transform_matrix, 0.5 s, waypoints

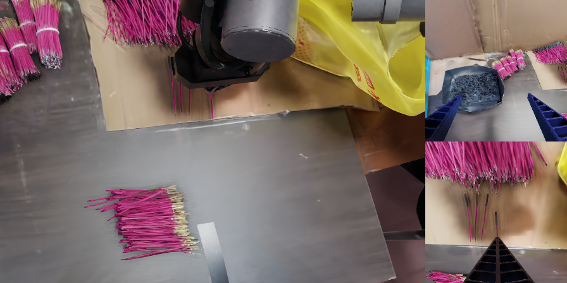R 396 -35 40, 6 3 -100, -20 -98 -4, 1. L 352 328 237, 81 -20 -56, -26 -97 -3, 103. Camera 226 141 715, 13 -21 -97, -37 -92 15
right matrix: 0.979 -0.196 0.060 0.396 -0.198 -0.980 0.027 -0.035 0.054 -0.038 -0.998 0.040; gripper: 0.001
left matrix: 0.530 -0.257 0.808 0.352 -0.170 -0.966 -0.195 0.328 0.831 -0.034 -0.555 0.237; gripper: 0.103

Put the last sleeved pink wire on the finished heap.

right matrix: 0.967 -0.244 0.075 0.417 -0.246 -0.969 0.029 -0.031 0.066 -0.047 -0.997 0.020; gripper: 0.016
